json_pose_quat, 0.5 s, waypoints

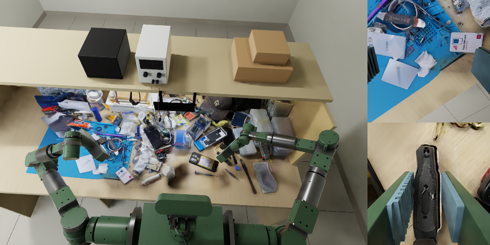R 468 -225 18, 17 20 -97, 72 -69 -1, 24. L 356 404 229, 27 -3 -96, -65 -75 -15, 86. Camera -108 11 1195, 56 0 -83, 4 -100 3
{"right": {"position": [0.468, -0.225, 0.018], "rotation": [0.057, -0.913, -0.387, -0.119], "gripper": 0.024}, "left": {"position": [0.356, 0.404, 0.229], "rotation": [0.032, -0.925, 0.355, -0.132], "gripper": 0.086}}

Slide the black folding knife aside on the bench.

{"right": {"position": [0.463, -0.224, 0.015], "rotation": [0.052, -0.918, -0.375, -0.120], "gripper": 0.039}, "left": {"position": [0.358, 0.402, 0.229]}}
